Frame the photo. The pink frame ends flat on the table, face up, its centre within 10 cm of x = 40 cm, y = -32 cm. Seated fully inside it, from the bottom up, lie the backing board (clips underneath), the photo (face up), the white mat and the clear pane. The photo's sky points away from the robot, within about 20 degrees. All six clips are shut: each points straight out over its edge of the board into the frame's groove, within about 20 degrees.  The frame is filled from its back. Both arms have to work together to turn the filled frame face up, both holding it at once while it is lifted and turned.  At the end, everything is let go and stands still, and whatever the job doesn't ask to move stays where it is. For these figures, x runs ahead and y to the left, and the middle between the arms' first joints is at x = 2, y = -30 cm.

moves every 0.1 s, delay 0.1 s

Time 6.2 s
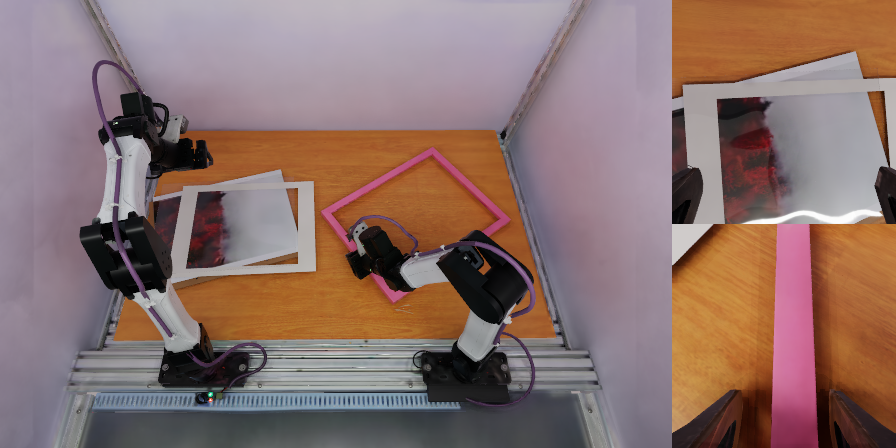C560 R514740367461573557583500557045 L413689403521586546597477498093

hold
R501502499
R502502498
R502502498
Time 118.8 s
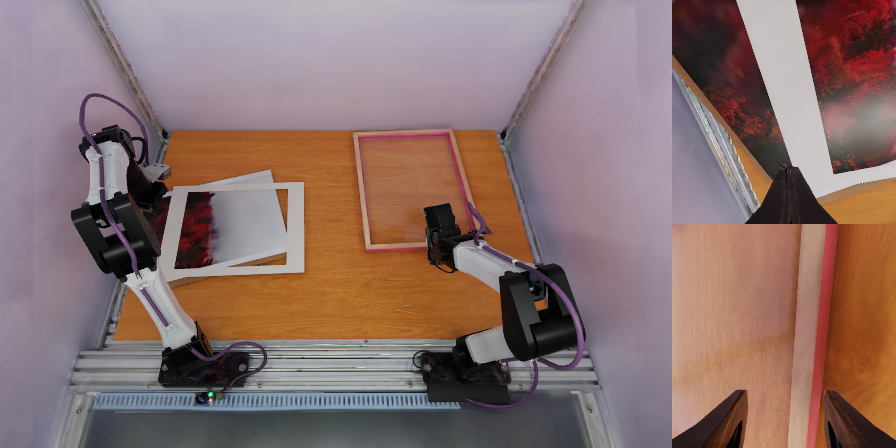C560 R571730371519583553508553415039 L383714383500600500598500478000

R490479513510502506500
R490480514511502506500
R489479516512502506500
R489478517512502506500
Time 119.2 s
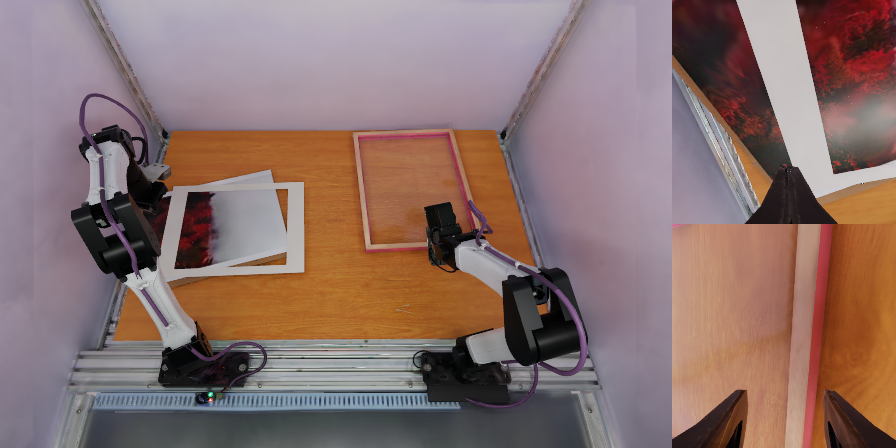C560 R571729370519583552508551415039 L383714383500600500598500478000

R490480517512502506500
R493483516510502505500
R495489512507501503500
R497494507504500501500
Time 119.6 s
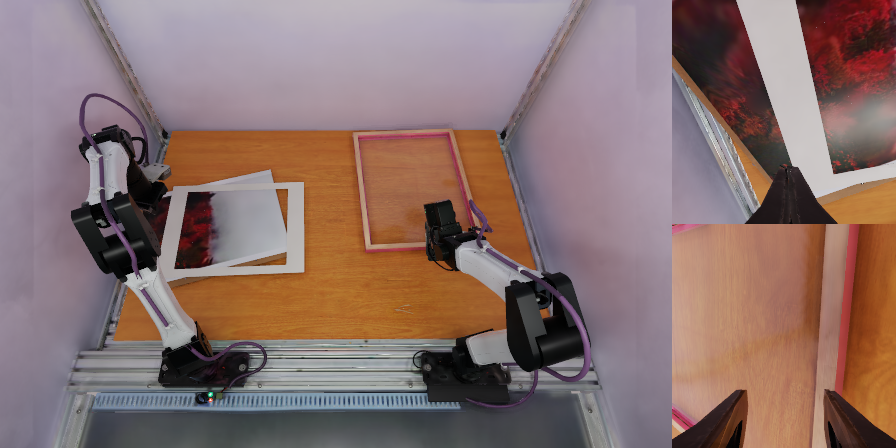C560 R569725373516580558504558419039 L383714383500600500598500478000

R499498503
hold
hold
R501502498
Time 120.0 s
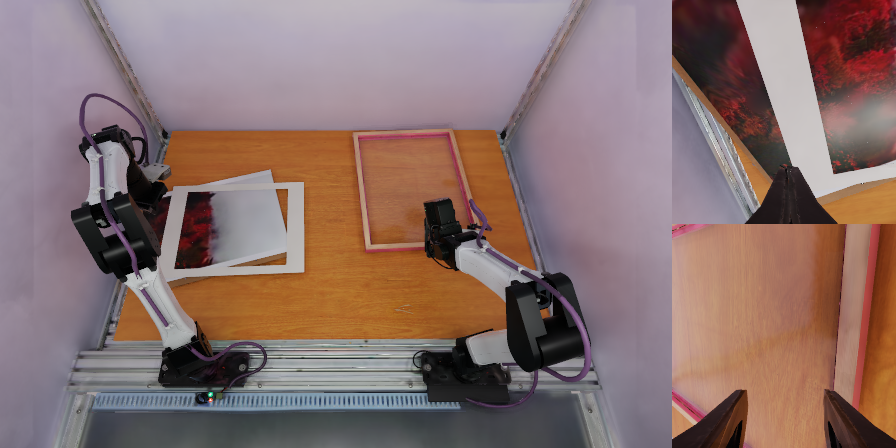C560 R568723374515578561504561421039 L383714383500600500598500478000

R501502498
R501502498
R501502498
R501502498
R501502498
R501502498
R482499504497490502490
R463496509496480505491
R445494514495470507493
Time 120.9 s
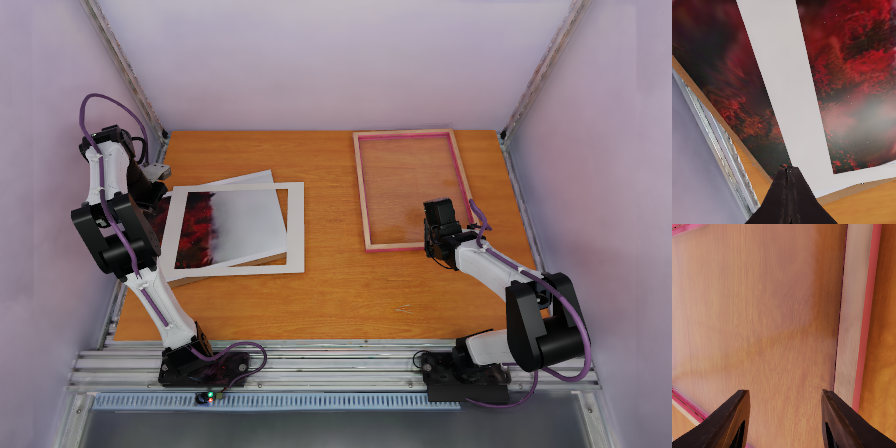C560 R567723375513578561505561421034 L383714383500600500598500478000

R436496516495465508500
R434501513494463508500
R434502511495462509500
R433501510496461509500
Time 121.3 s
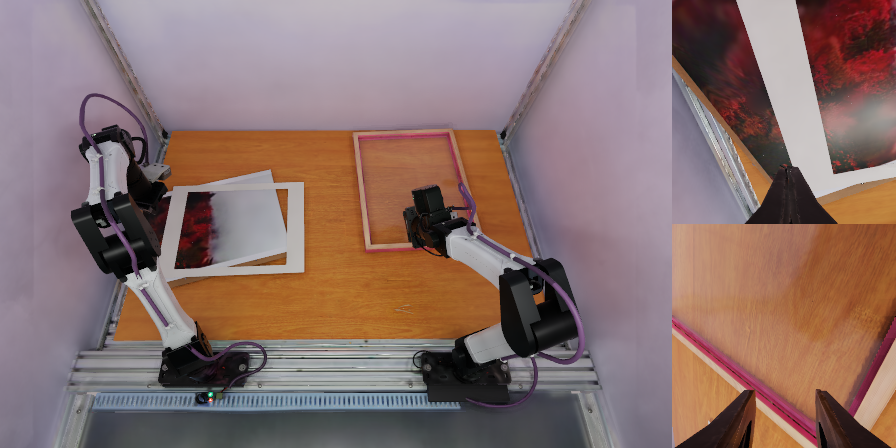C560 R550720381489580559524560424031 L383714383500600500598500478000

R432500509498461510500
R431499508500461511500
R431499507502461512500
R432498507504461513500
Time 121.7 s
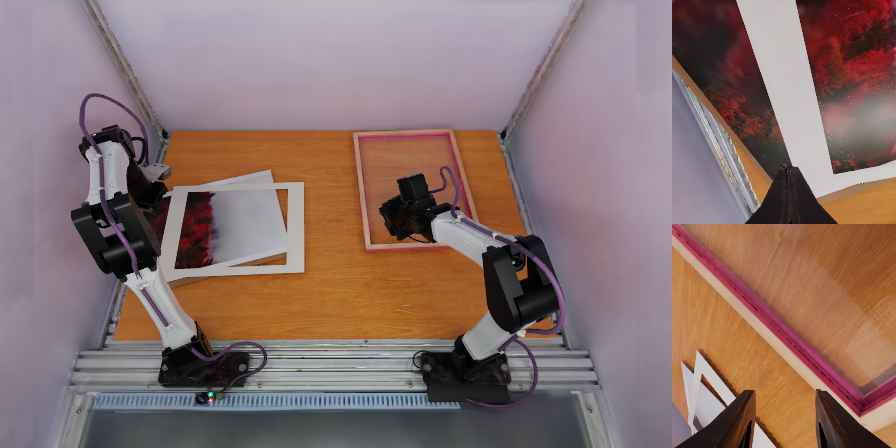C560 R532721385464579549543561433031 L383714383500600500598500478000

R432496507505461514500
R431495506507461515500
R432495505508461516500
R433497503508461518500 L500524501
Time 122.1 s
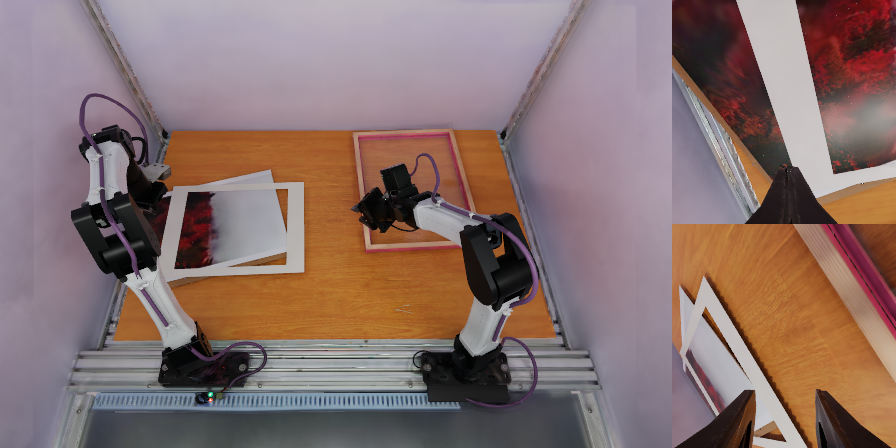C560 R513722388441573535556568452031 L383714383500600500598500478000

R434498501509462519500 L500548501
R436501499509462520500 L499565502
R437502497510463520500 L496566510504501502500
R443511495510466520500 L493552517506501503500
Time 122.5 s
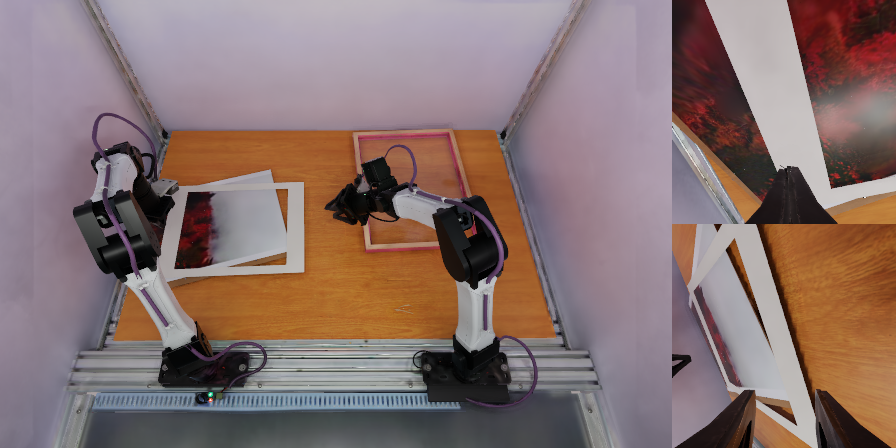C560 R495724390423562516557578475031 L385727378502600494598497479000

R451520494509469519500 L492543518506501502500
R468524492507478515500 L493531516505501502500
R482523493504485511500 L495524513504501502500
R492510494503491508500 L497517510503501501500
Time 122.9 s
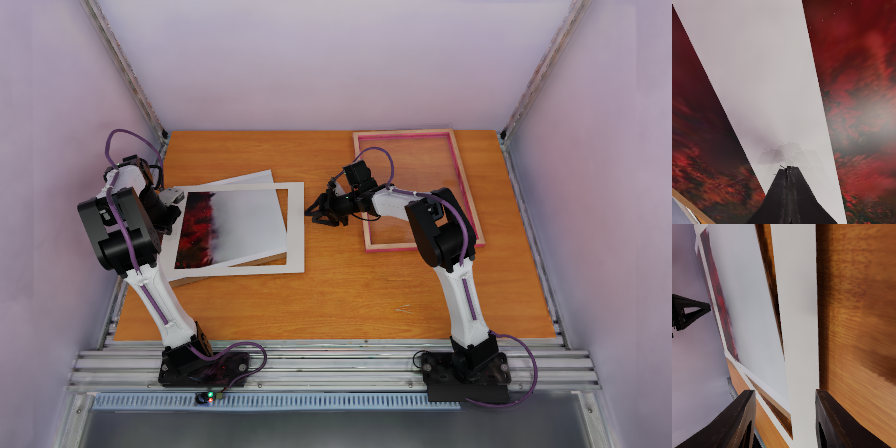C560 R482732390414551500551586492031 L384738381501600498598499478000

R494499497504493507500 L498513507
R495497497503495506500 L498511505
R496498496502495505500 L499510503
R497499496501496504500 L500510503
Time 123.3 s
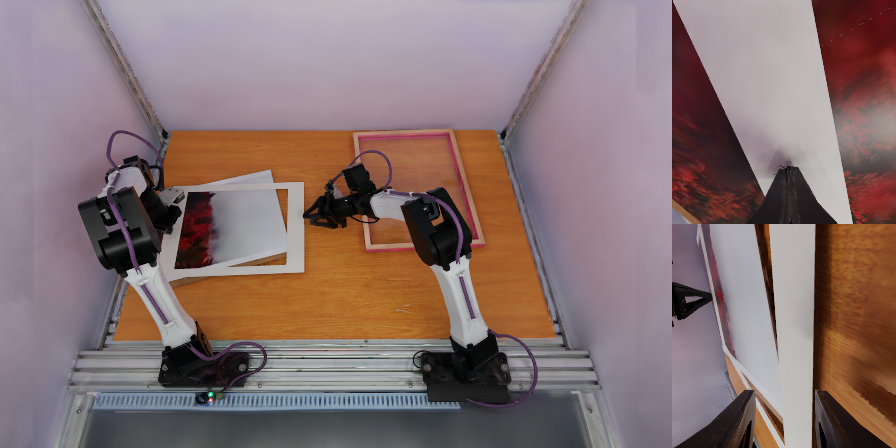C560 R481733390413549499549587496031 L384739382500600500598500478000

R498500495500496504500 L500510502
R498501495499496503500 L500509502
R499503496499497502500 L500506501
R500504497 L500504501
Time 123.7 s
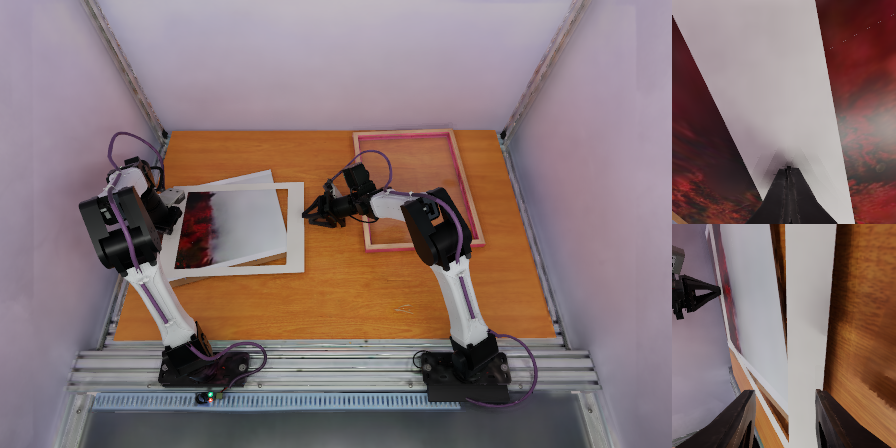C560 R480732390411546497546589499031 L383741382500600500598500478000

R500503499 L500504501
L501504500
L501503500
L501503500
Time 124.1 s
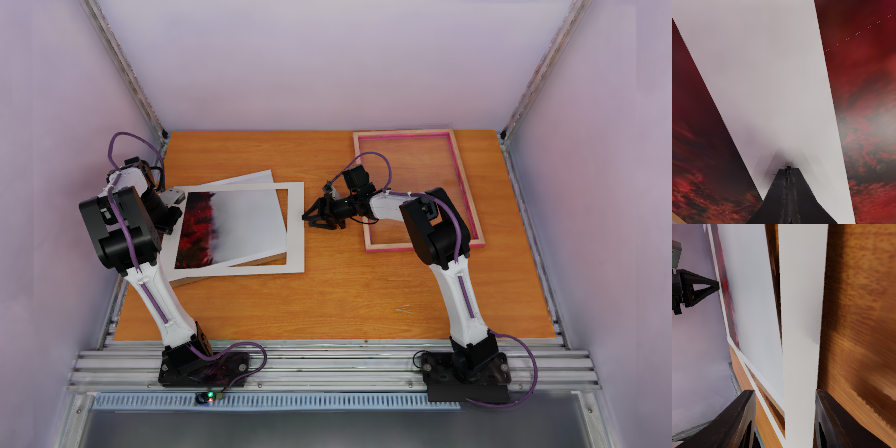C560 R480733389411545495545589498031 L383741382500600499598500478000

L501503500
L501503500
L501503500
L501503500
L501503500
L501503500
L500503500
L501503500
R499506501500499500500 L501503500
R498512501 L501503500
R494516500500498500500 L501503500
R491517498500497500500 L501503500
R486510498 L501503500
R483502498 L501503500
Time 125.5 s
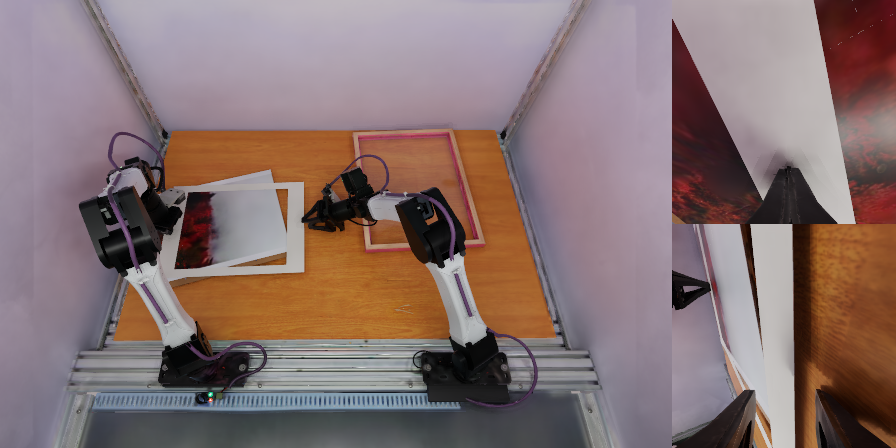C560 R479738389411546494546589498031 L383741382500600499597500478000

R484502496 L501503500
R489502498 L501503500
R491502500 L501503500
R492502502 L501503500
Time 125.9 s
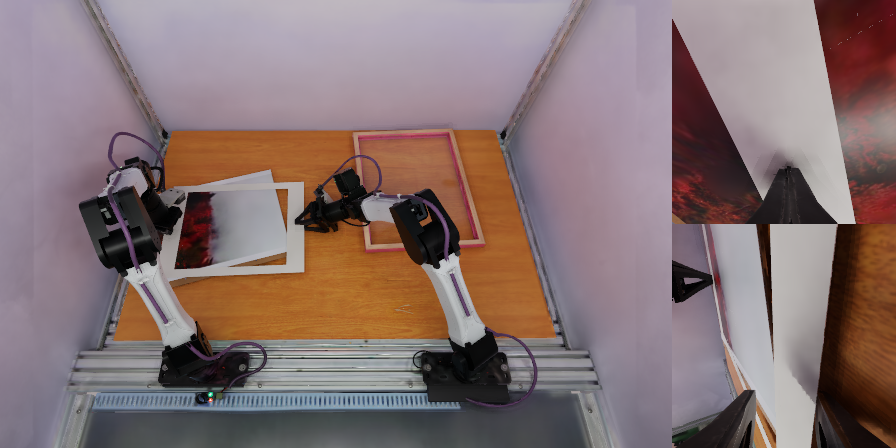C560 R475738388411545491545589501030 L383741382500600499597500478000

R491502502 L501503500
R489502501 L501503500
R489502500 L501503500
R491502500 L501503500
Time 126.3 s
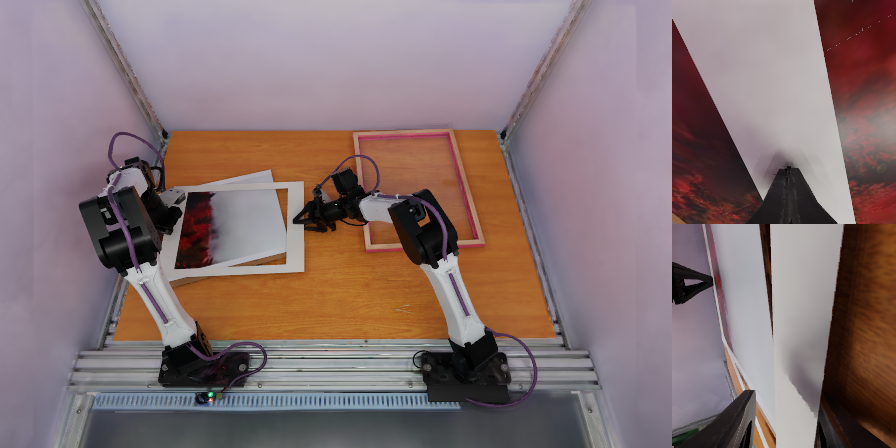C560 R473738388411545491545589501030 L383741382500600499597500478000

R493502500 L501503500
R495502500 L501503500
R496502500 L501503500
R496502500 L501503500
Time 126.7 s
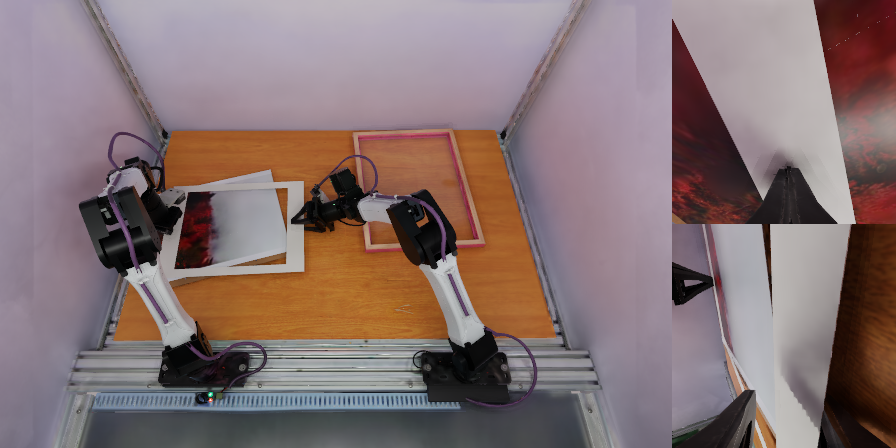C560 R472738388411545492545589501030 L383741382500600499597500478000

R496502500 L501503500
R497502500 L501503500
R499502500 L501503500
R500502500 L501503500
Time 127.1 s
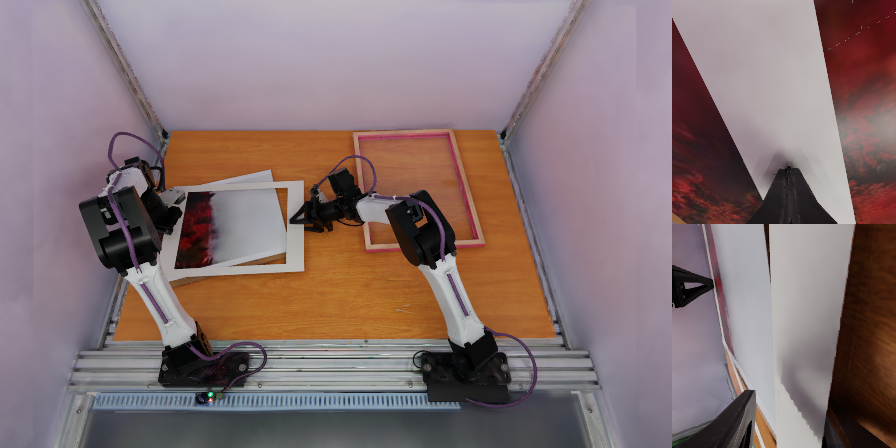C560 R471738388411545492545589501030 L383741382500600499597500478000

R501502500 L501503500
R501502500 L501503500
R501502500 L501503500
R501502500 L501503500
R501502500 L501503500
R501502500 L501503500
R501502500 L501503500
R501502500 L501503500
R501501500500500499470 L501503500
R501500500499500499470 L501503500
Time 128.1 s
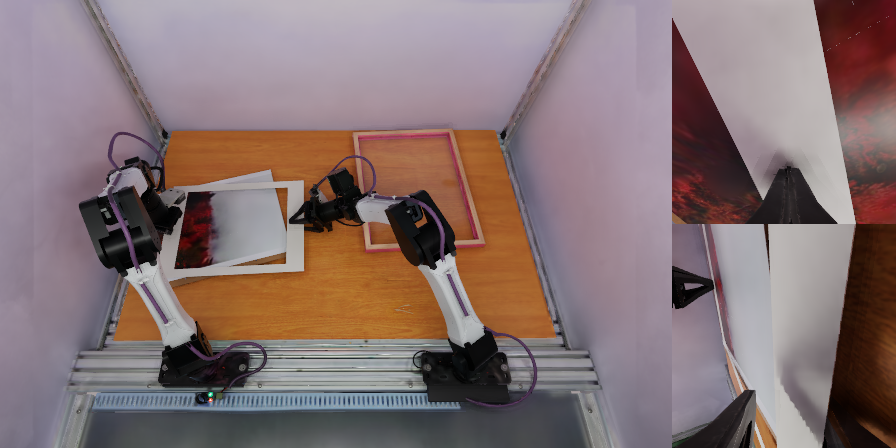C560 R471738389411545493545589500023 L383741382500600499597500478000

R500497499500500500484 L501491500
R501499497498500499488 L501479499
R498483497498501505488 L502462500
R496466497497501510489 L501445500
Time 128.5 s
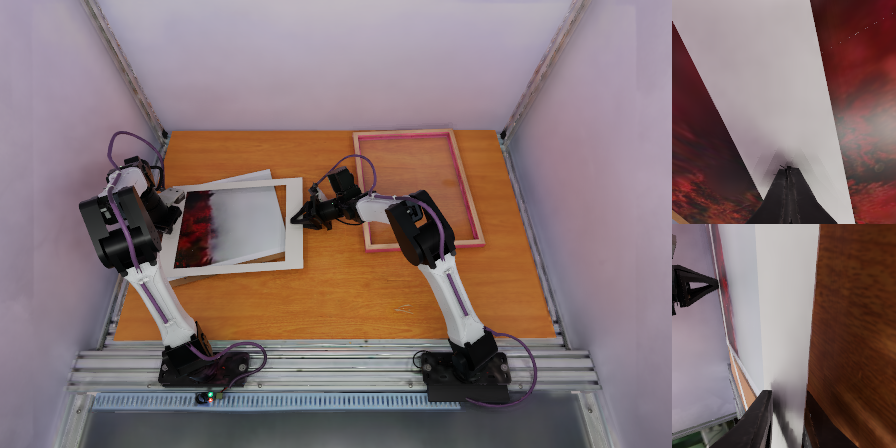C560 R470736389410542492542591502012 L383740383500600499597500477000

R496450496496502515490 L505436484504492500500
R498440495496503518491 L511434465507484501500
R511437493497508514493 L516433447509477501500
R512453495497507509500 L511441461509480502500
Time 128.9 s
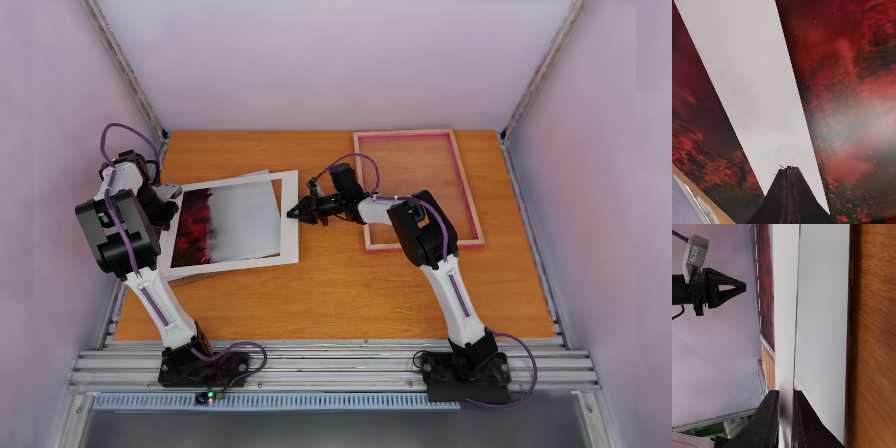C560 R468725389404528492528596501004 L386731378501600500598499482000

R524459494497512504500 L506443465511478503500
R530468496498514502500 L506453466510477502500
R539471494499517502500 L509458457509476501500
R540471499500518502500 L507454462510477502500
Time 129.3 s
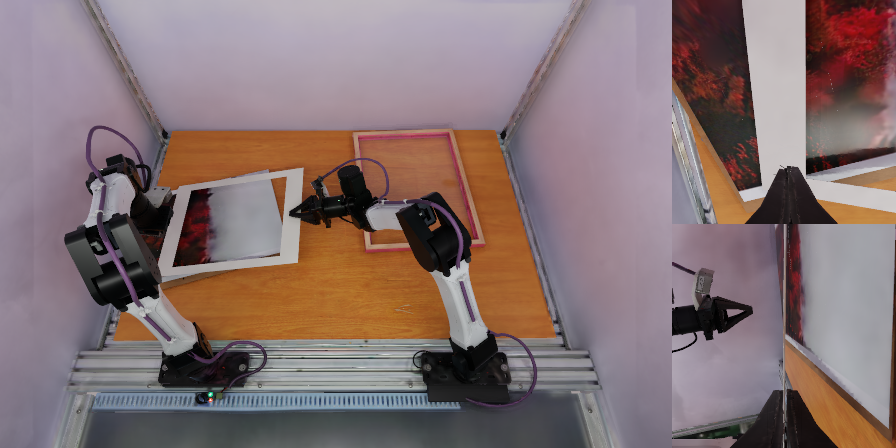C560 R472717384403524498524597496001 L389719367499600507600501499000

R543475503502520502500 L507452463511477503500
R543477504503520502500 L509455461510477502500
R541477503503520502500 L510460459508477501500
R540477503504520502500 L510460458508477501500
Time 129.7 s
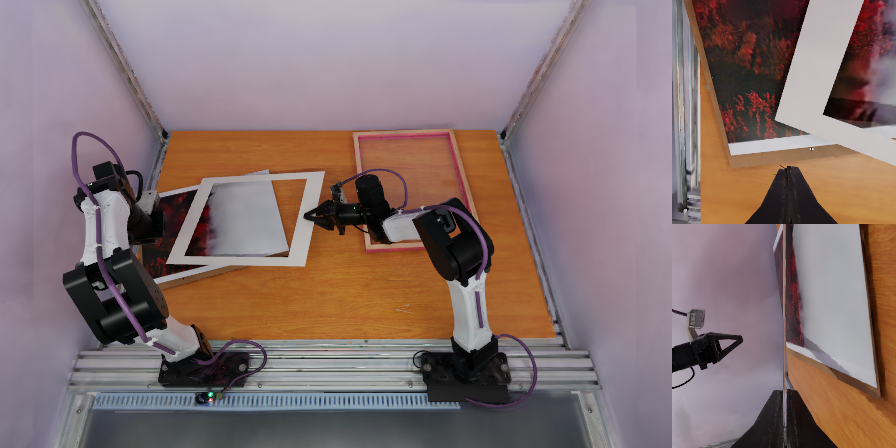C560 R482715381404525512524597491000 L391708358495599516599502517000

R540478503504520502500 L510460457508477501500
R538479502504519502500 L511463457508477500500
R541479500505521502500 L508473466505482500500
R544479499505523502500 L506483477503488500500
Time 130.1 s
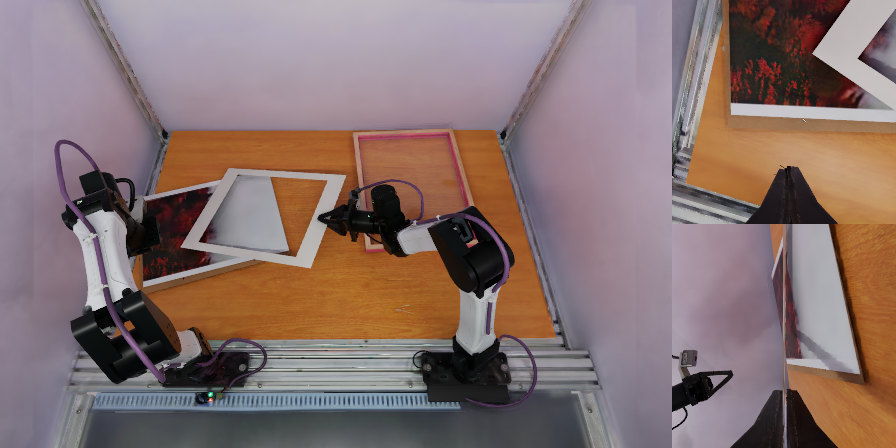C560 R491714379407527527524596487000 L394698348491597522594501534000

R546479496506525502500 L503491486501492500500
R547479498506527502500 L502494490501494500500
R547480500506527502500 L501493491501495501500
R546481501506527502500 L501492491501495501500
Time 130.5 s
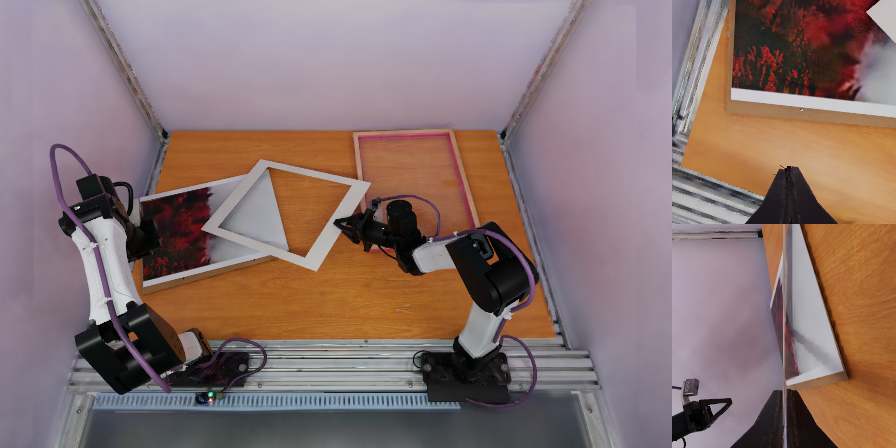C560 R502713375415529545523596483000 L395697346491597522592500539000

R545481502506527503500 L500492492501496501500
R545482503507527502500 L500493493502497501500
R543483504507527502500 L499495496
R542484505507527502500 L499498499
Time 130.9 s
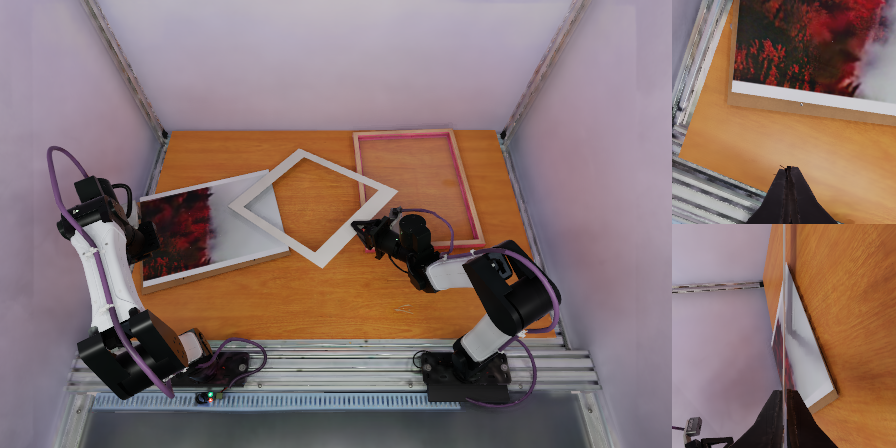C560 R514712374428529563521596479001 L395696343490597523591499542000

R541485506506527502500
R541487506506527502500 L499501501
R540488505506527502500 L499501501
R540489504505527502500 L499501501
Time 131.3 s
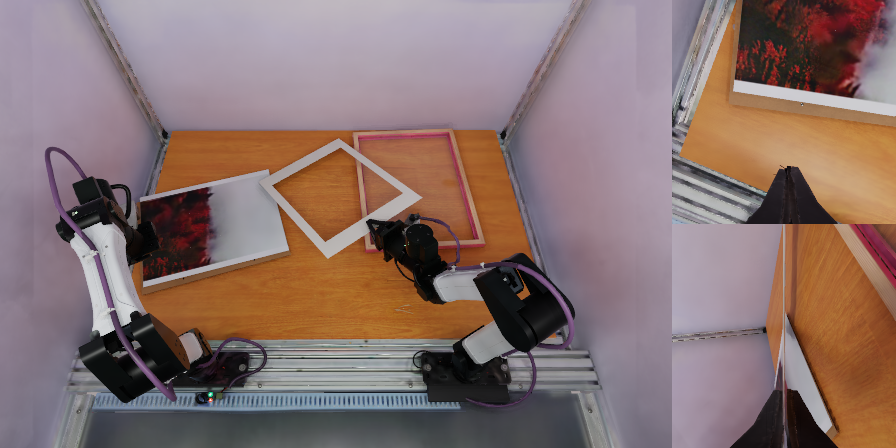C560 R524711375445529579517596477001 L395695343490597523590499543000

R540489503505527502500
R540490503505527502500
R533491502505521502500
R531493501504519502500
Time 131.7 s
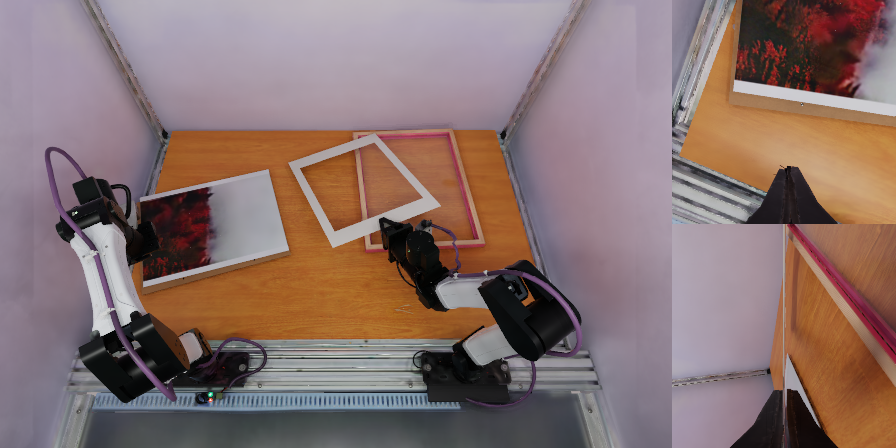C560 R532711376464528589513596475001 L395695343490597523590499543000

R529492501504518502500
R527492500504517502500
R522492498504514502500
R521493498504513502500
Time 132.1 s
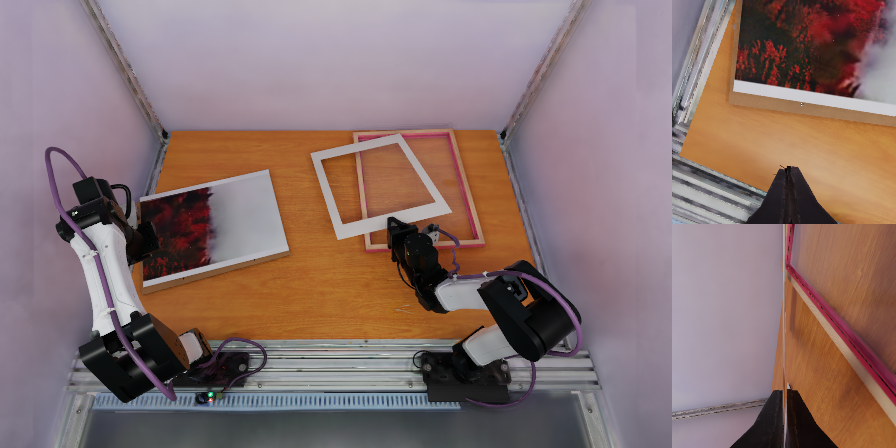C560 R537711377477528593511596474001 L395695343490597523590499543000

R520494497504512502500
R521494497504512501500
R520495497503512501500
R519496497503511501500
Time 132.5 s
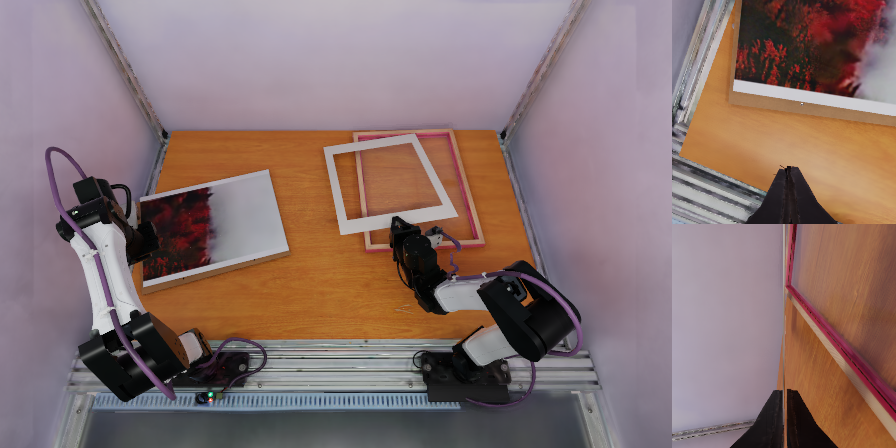C560 R540711377486526595509596475001 L395695343490597523590499543000

R518497497503510501500
R515497497503508501500
R513497497502506501500
R510498497502504501500
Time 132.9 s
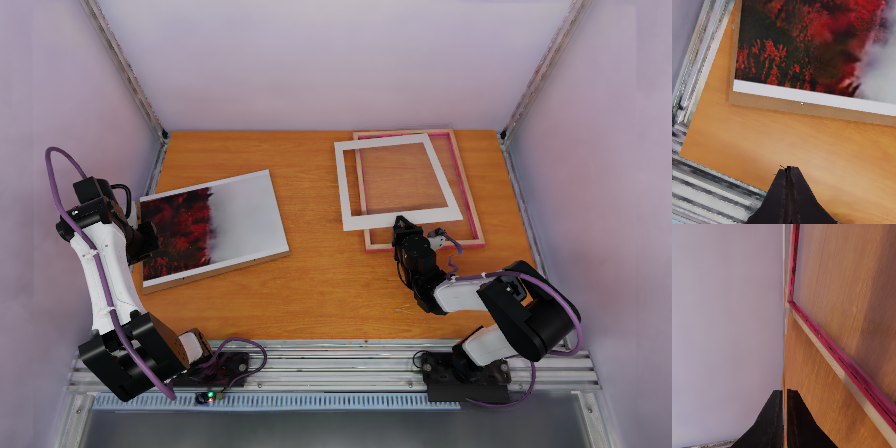C560 R543710377492525596507597475001 L395695343490597523590499543000

R509499496502504501500
R509499496502503501500
R509499497501503501500
R507499497
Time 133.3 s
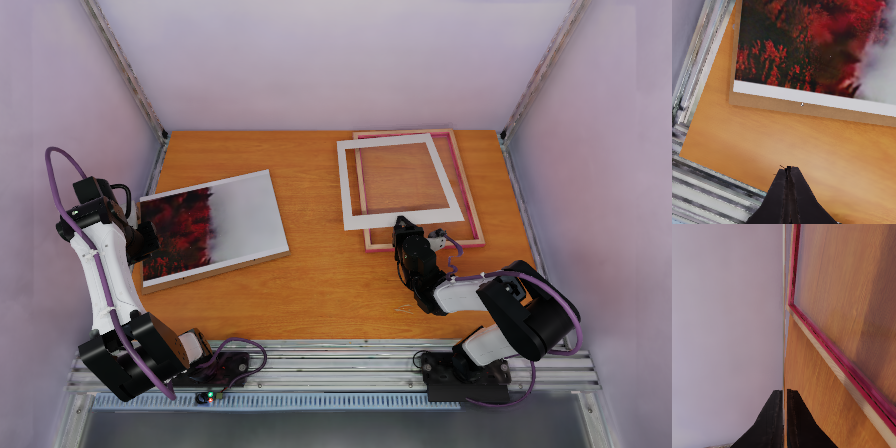C560 R543711377493525597507597476001 L395695343490597523590499543000

R505496499
R503496499
R502496499
R501498500
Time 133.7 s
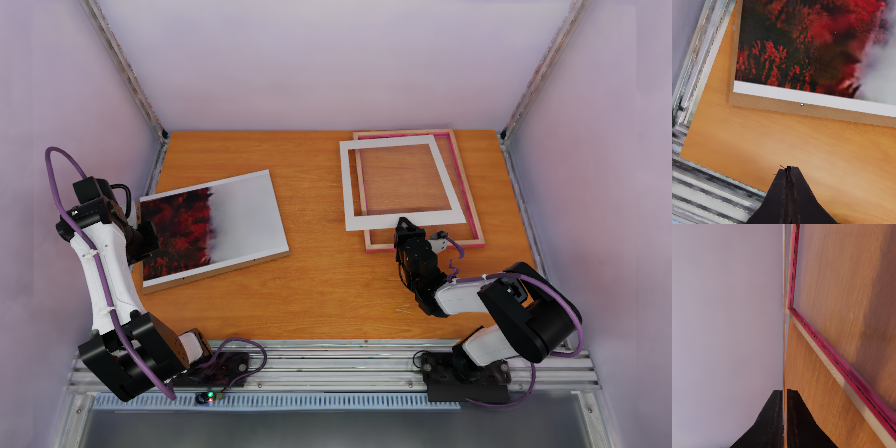C560 R544710376494524597506597476001 L395695343490597523590499543000

hold
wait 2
R515500504
R529500507500499499500
R541501510500498498500
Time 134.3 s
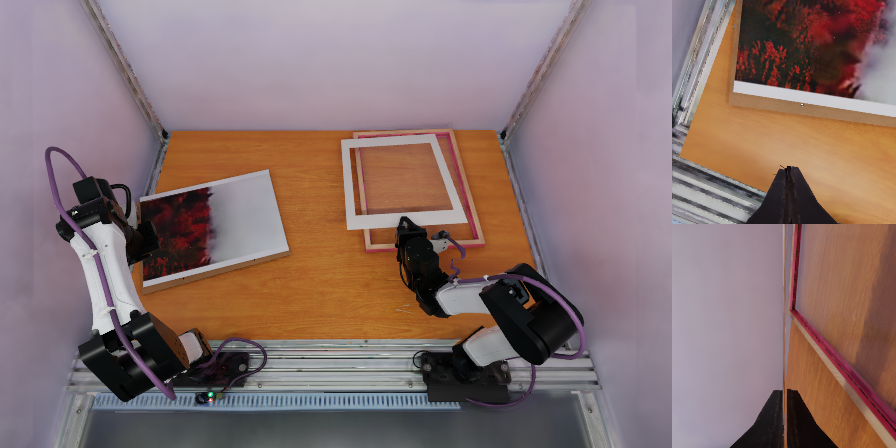C560 R547710377496524597505597476001 L395695343490597523590499543000

R539501510500494496500
R518500507500491496500
R510503505500489496500
R507506505500488496500
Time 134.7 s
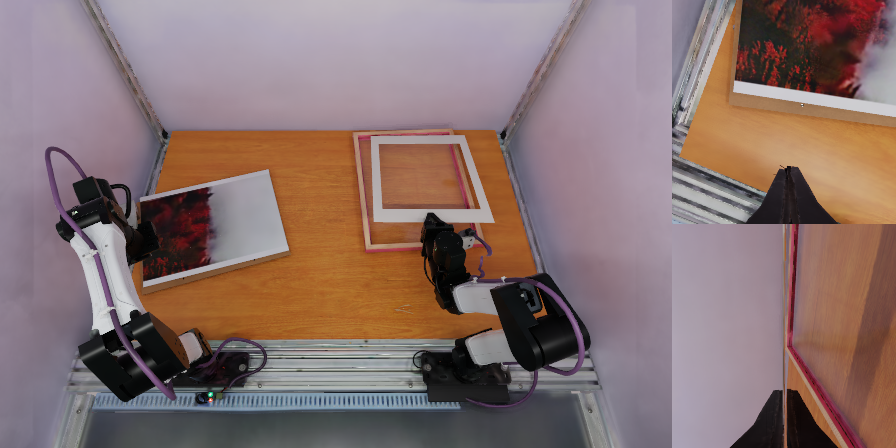C560 R563710380501525597504597475001 L395695343490597523590499543000

R505512504500490497500
R501517504500492497500
R490519501500492497500
R490516501502493498500
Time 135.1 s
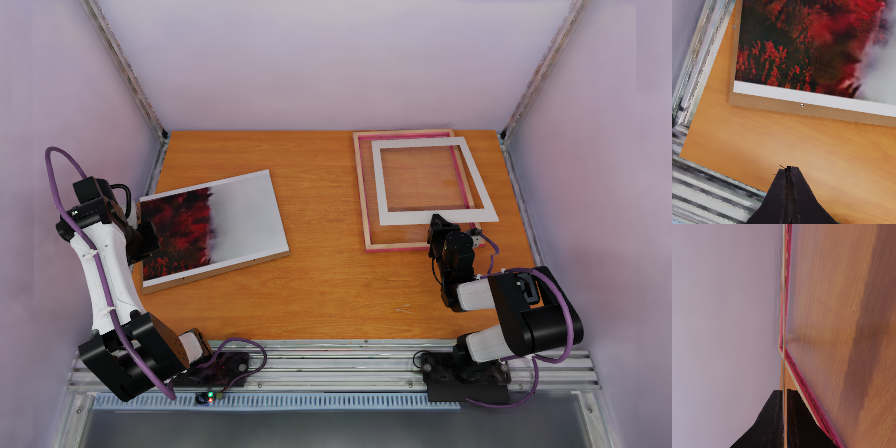C560 R567714381498526597506596474001 L395695343490597523590499543000

R492511500501494498500
R492508500501494498500
R489505499500494498500
R485504499499495497500
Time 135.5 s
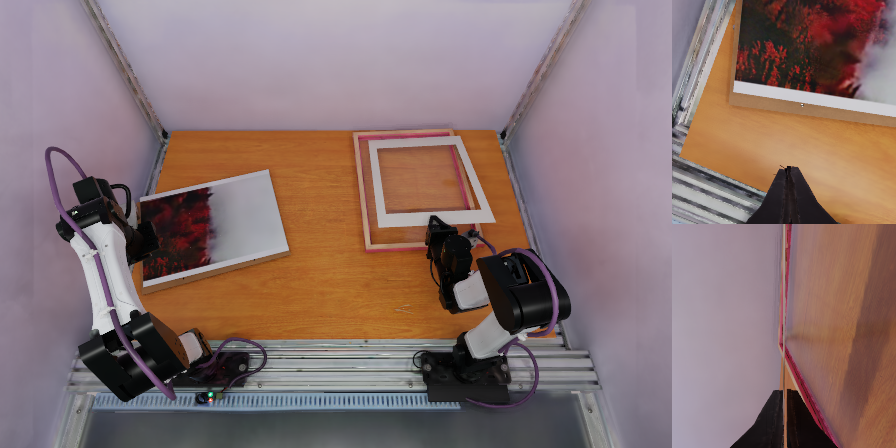C560 R566717381497524597506597476001 L395695343490597523590499543000

R482503499499495497500
R480503499499496497500
R485505500499498498500
R490507502499499500500
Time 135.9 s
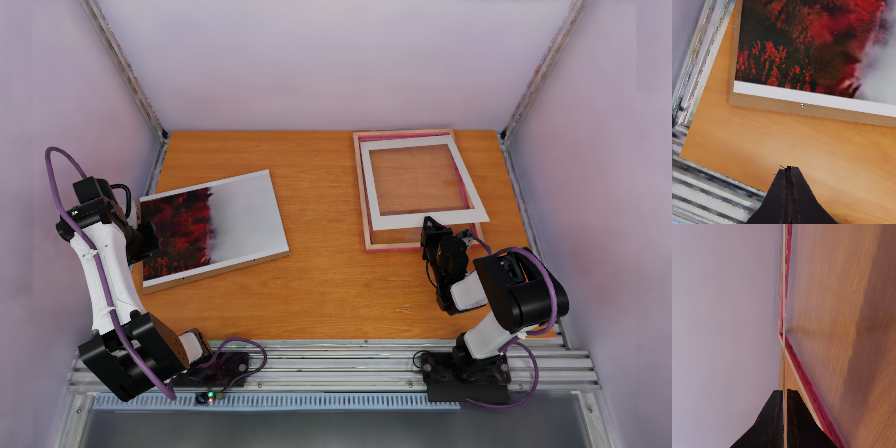C560 R562717380493524597507597477001 L395695343490597523590499543000

R495510503499500501500
R496512503498500503500
R497513502498500504500
R497513501498500504500
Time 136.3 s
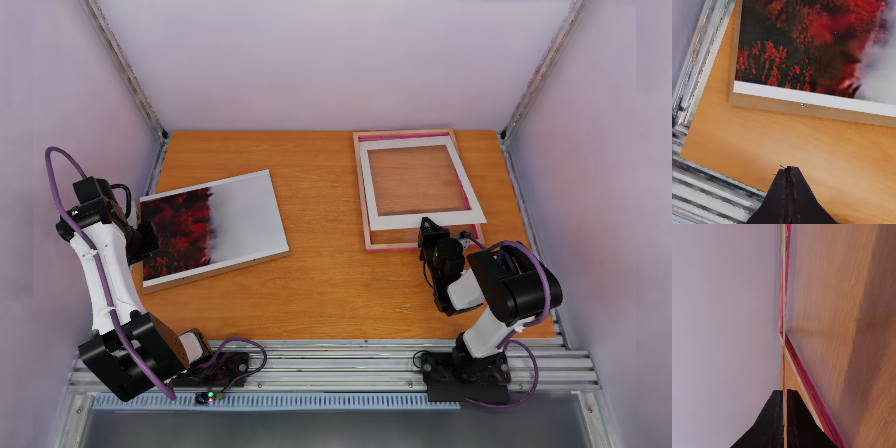C560 R561718381493523597505597477000 L395695343490597523590499543000

R501512502498500503500
R504510503
R504508502
R505507504
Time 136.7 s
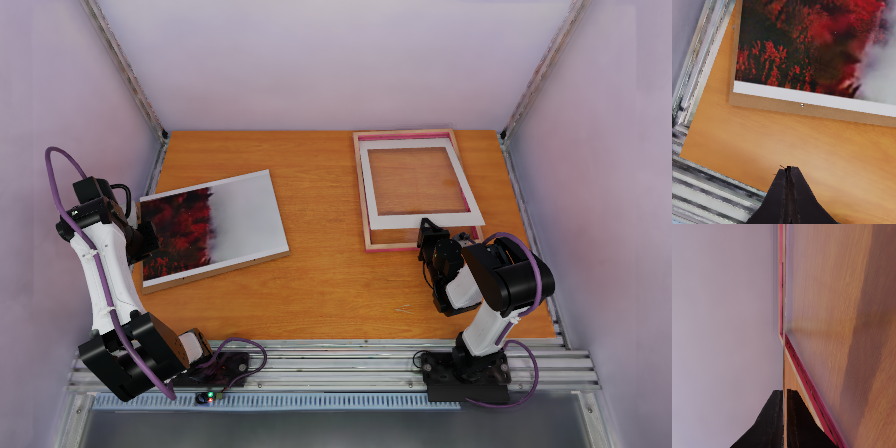C560 R561719381494523597501597477001 L395695343490597523590499543000

R505507505
R504507505
R501506507
R499506510
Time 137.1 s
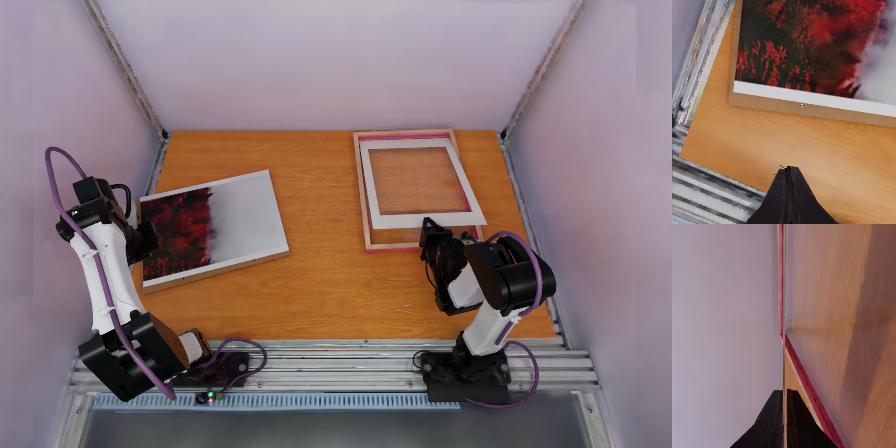C560 R562719381493523597500597477001 L395695343490597523590499543000

R498506511
R498506511
R499506508
R499506506
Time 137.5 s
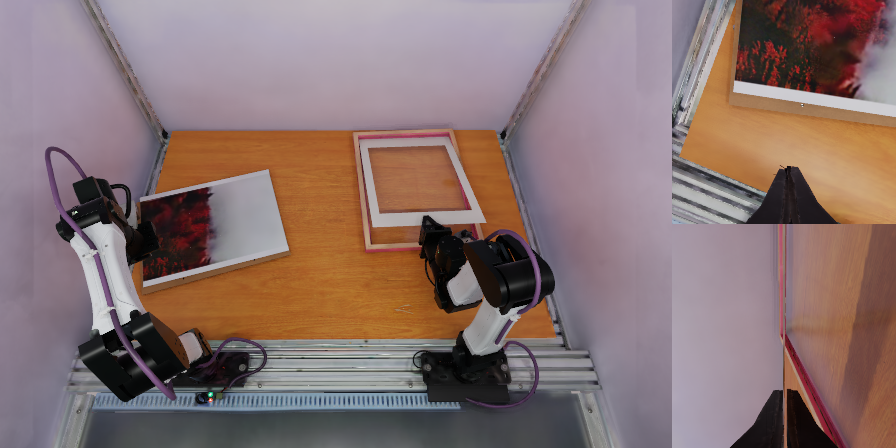C560 R562719383493523597500597477001 L395695343490597523590499543000

R499506505
R499506505
R499506505
R499506505
R500505502
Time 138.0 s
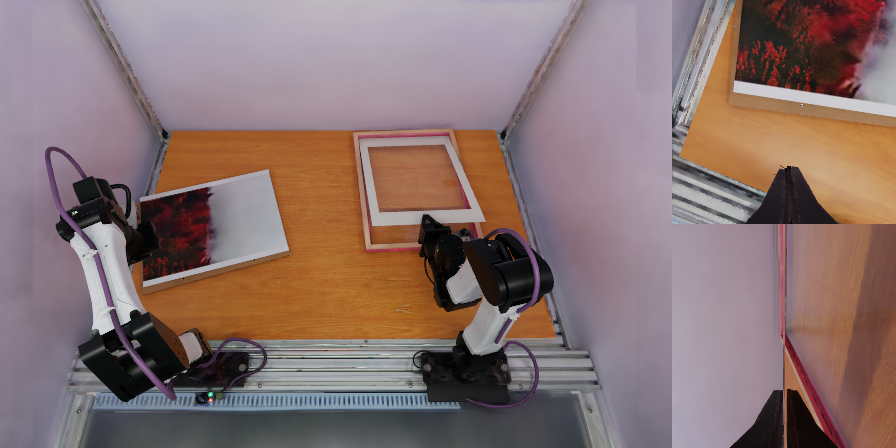C560 R562720384493523597500597477001 L395695343490597523590499543000

R500505500
R500505499
R500505499
R500505499
R500504499
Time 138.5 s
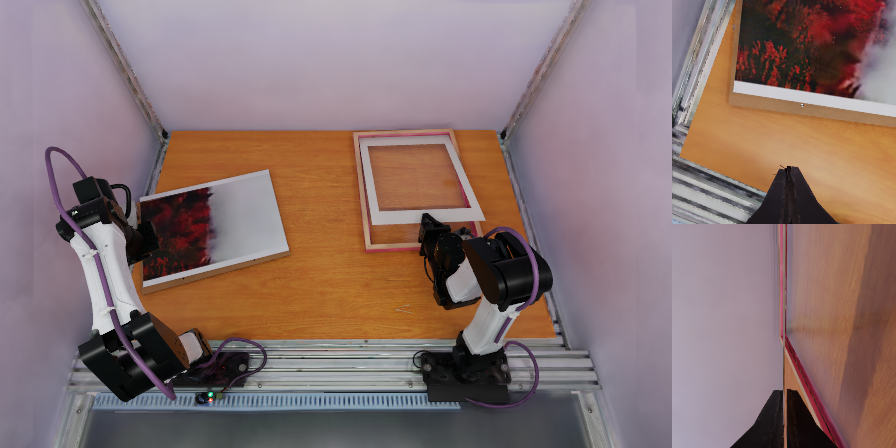C560 R562720385493523597501597477000 L395695343490597523590499543000

R499504498
R499504498
R499504498
R499504499
R499504498
R499507498493499499540
R500511498487499499540
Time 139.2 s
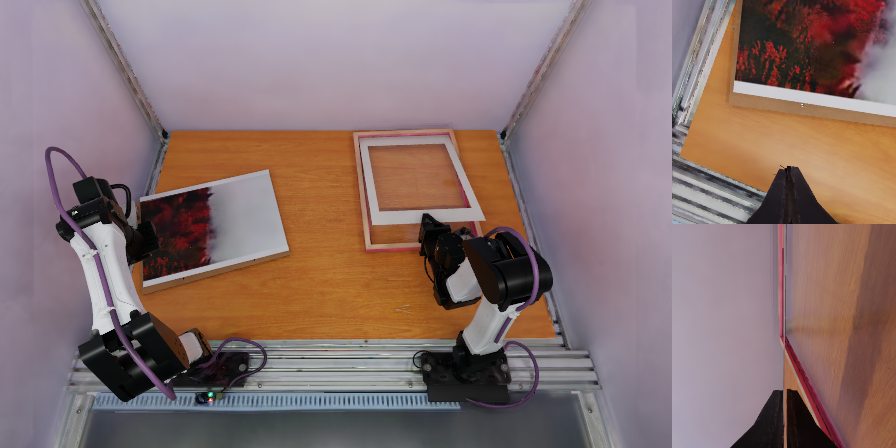C560 R562721384493525597501597475006 L395695343490597523590499543000

R499507499484500499529
R499494505488500501500
R499493506488501502500
R499501503486501502500
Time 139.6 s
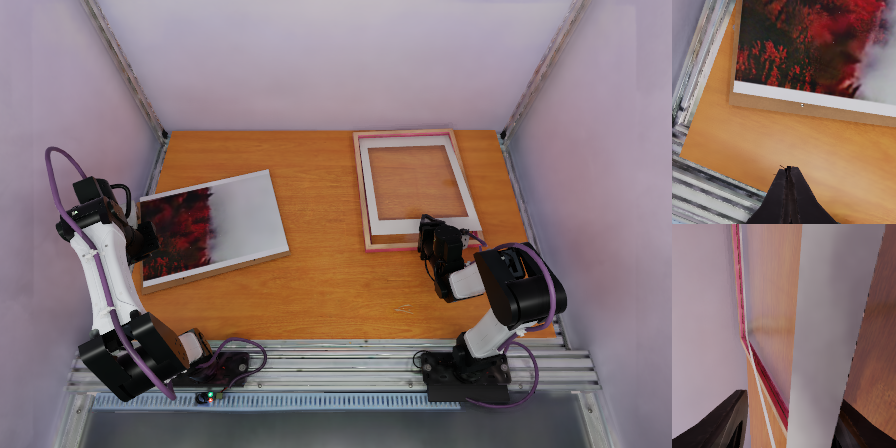C560 R562726383493543590505590457039 L395695343490597523590499543000

R500505501484501502500
R499503502485502503500
R500500503486502503500
R499499504487502503500
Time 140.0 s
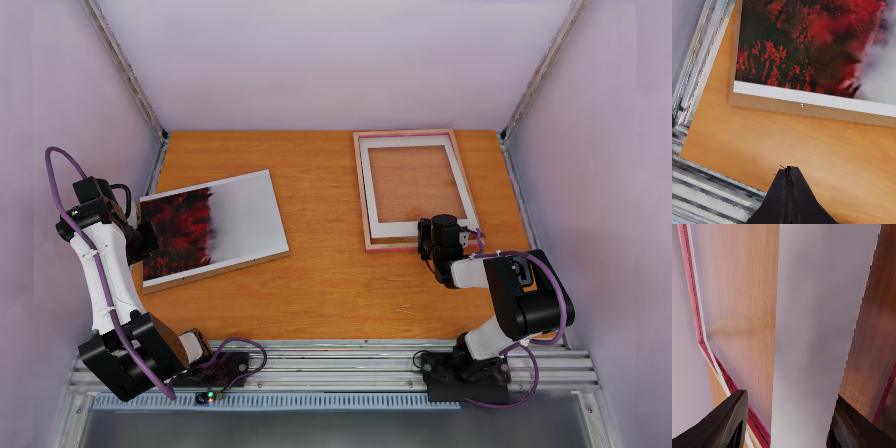C560 R562731382494562579508579439039 L395695343490597523590499543000

R499498504487503503500
R499498505487503503500
R499495500491503504500
R500495493494503504500
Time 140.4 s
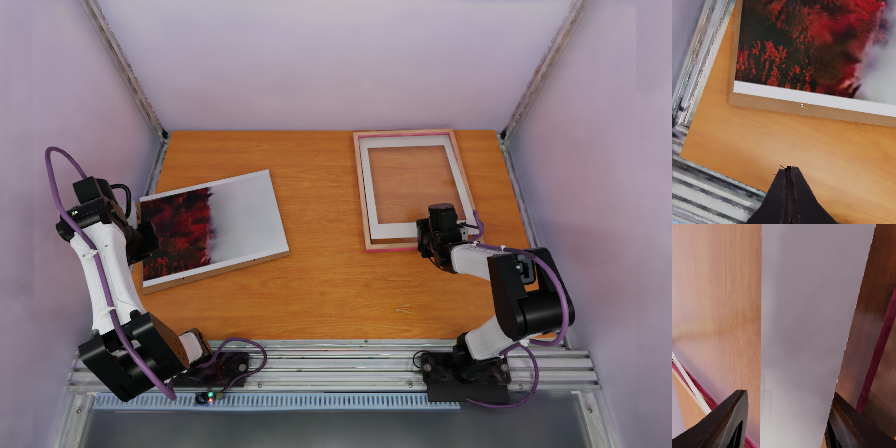C560 R562733381495575566509567426039 L395695343490597523590499543000

R501494487497503504500
R500487487500504504500
R500484486501504504500
R500484486501504503500
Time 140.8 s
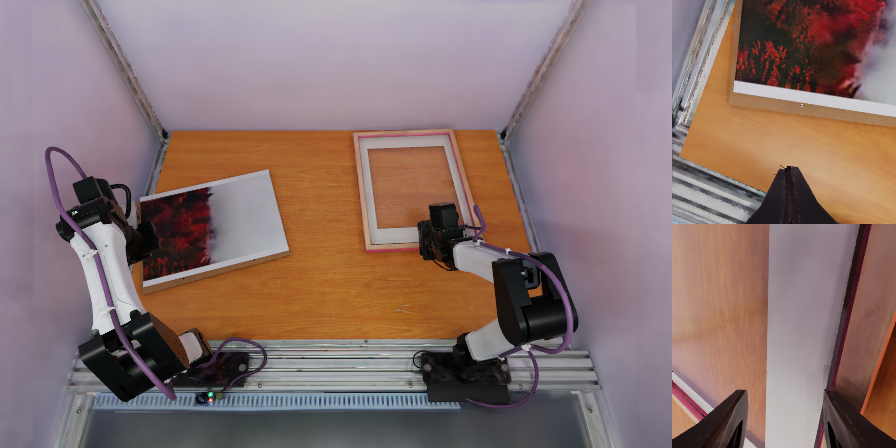C560 R563733377495580560509560421039 L395695343490597523590499543000

R499482489501503503500
R498479493502503503500
R498476496502503503500
R497472500503503503500
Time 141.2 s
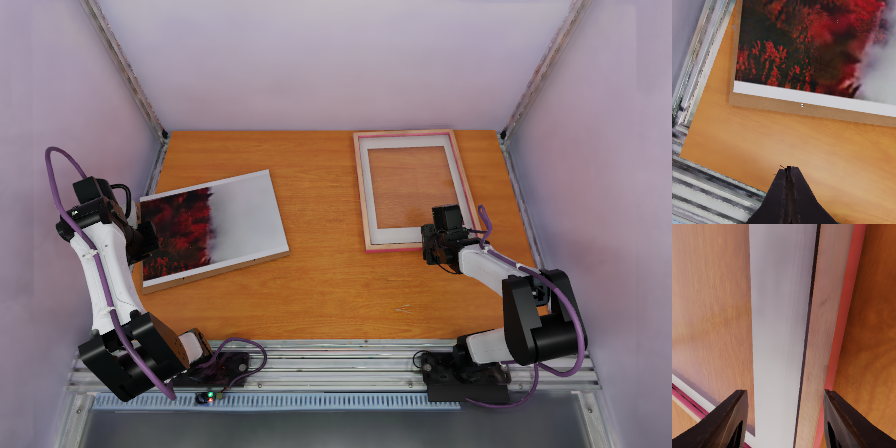C560 R564730371496583556508556418039 L395695343490597523590499543000

R496473506505503503500
R495476510507503504500
R495482511507503504500
R495484512508503504500
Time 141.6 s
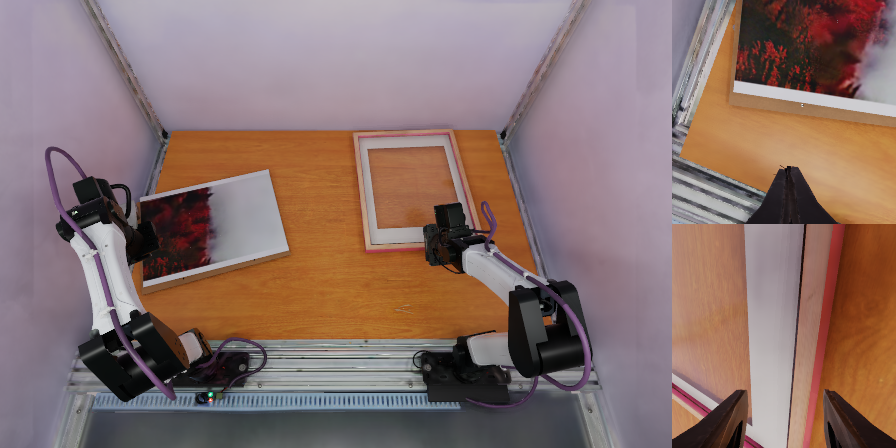C560 R565728369497585553508553416039 L395695343490597523590499543000

R494483514509502504500
R494482516510502504500
R494482516509502504500
R495485514508501503500
